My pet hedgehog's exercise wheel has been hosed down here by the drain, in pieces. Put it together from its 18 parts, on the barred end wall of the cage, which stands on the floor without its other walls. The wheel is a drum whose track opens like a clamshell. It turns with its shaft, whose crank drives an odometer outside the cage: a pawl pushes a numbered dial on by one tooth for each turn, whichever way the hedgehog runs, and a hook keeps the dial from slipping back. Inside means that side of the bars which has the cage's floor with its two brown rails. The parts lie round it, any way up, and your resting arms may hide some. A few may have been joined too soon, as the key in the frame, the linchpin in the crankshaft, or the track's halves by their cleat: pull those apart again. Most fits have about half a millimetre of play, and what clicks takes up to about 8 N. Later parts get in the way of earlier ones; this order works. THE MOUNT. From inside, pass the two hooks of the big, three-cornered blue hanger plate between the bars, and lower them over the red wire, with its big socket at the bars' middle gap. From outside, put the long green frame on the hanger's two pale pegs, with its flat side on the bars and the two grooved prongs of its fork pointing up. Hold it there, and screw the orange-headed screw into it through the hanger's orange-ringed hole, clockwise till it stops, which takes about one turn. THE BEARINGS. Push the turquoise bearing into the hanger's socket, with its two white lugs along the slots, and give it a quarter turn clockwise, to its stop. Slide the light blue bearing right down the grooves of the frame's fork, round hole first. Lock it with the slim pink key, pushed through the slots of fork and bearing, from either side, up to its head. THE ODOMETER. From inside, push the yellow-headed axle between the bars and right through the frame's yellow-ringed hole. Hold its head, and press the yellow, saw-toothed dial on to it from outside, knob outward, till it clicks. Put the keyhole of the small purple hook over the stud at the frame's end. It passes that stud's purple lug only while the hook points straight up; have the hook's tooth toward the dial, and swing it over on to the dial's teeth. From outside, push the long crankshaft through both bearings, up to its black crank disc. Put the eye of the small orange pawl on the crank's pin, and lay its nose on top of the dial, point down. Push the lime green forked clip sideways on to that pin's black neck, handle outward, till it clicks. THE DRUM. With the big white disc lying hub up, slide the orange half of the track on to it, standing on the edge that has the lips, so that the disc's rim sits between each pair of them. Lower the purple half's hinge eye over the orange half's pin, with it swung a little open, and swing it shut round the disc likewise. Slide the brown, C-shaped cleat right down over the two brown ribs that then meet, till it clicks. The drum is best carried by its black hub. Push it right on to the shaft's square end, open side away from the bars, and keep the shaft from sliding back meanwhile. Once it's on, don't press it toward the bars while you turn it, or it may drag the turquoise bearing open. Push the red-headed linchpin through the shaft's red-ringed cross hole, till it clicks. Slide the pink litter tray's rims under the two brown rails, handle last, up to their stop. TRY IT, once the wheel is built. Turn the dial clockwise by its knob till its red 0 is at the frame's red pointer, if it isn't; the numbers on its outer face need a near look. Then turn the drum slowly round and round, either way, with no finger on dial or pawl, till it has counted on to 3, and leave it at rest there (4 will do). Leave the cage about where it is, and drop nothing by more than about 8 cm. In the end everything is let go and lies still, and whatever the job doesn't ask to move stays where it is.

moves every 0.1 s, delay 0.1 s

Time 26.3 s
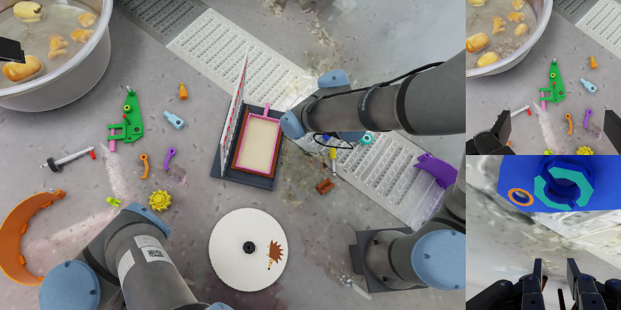C569 R600722390513570571401517501026 L408599329496586550600501506087

R501515461480507514500
R501511467484507511500
R500507475488506508500
R500504485493504505500
R501501493497502502500
